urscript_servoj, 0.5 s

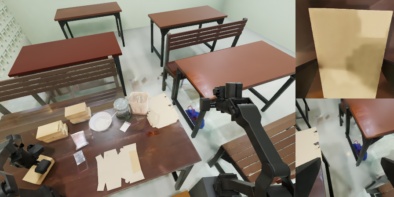R joints -1 70 74 -44 0 0, 354 -407 275, 76 -1 -65, -2 -100 -1, 86. L joints 37 81 48 -57 -4 54, 164 541 50, -4 6 -100, -29 -96 -4, 86. Camera -111 -55 854, 67 -2 -75, -6 -100 -3
servoj([-0.0240, 1.2282, 1.2846, -0.7621, -0.0071, 0.0084]) # right
rq_move(0) # right
servoj([0.6496, 1.4139, 0.8355, -0.9954, -0.0687, 0.9440]) # left
rq_move(0) # left

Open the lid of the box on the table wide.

servoj([0.8297, 1.1218, 0.6001, -0.7693, 0.1431, 1.1377]) # left
